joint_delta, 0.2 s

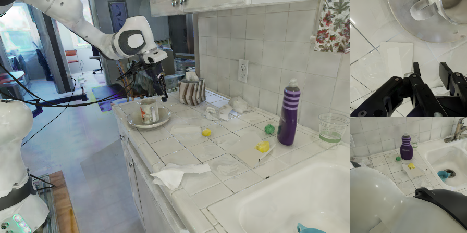R joints 61 12 -47 -120 -1 139 56, 603 133 140, 22 -12 -97, 62 78 4, 33. Camera 165 -685 460, 46 79 -41, 84 -54 -8

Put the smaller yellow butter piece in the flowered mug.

R362618532628668399425511
